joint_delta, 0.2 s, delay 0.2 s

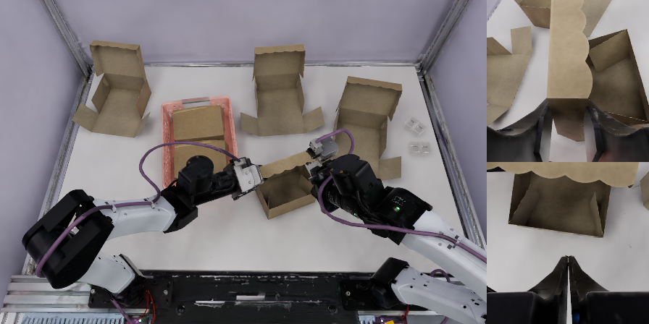R joints 44 50 44 -34 9 9, 203 -136 173, 65 41 -64, 52 -85 -2, 2. L joints -44 82 29 41 20 27, 262 -11 146, 42 -89 -18, -87 -34 -37, 27. Camera -175 11 956, 50 2 -87, 1 -100 -2

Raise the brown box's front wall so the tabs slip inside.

R380564593440317326501 L433524448600408617497
